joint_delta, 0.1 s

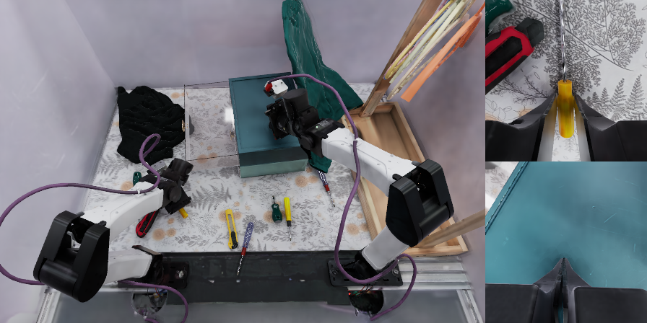R joints 32 95 73 -9 0 0, 412 -52 183, 73 44 -52, 53 -85 2, 0. L joints -22 74 34 -34 -21 -54, 216 257 17, 36 25 -90, 58 -82 1, 17. Camera -129 21 853, 52 2 -85, -1 -100 -3

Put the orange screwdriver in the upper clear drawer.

R501511493460494503500 L508480580388504487483
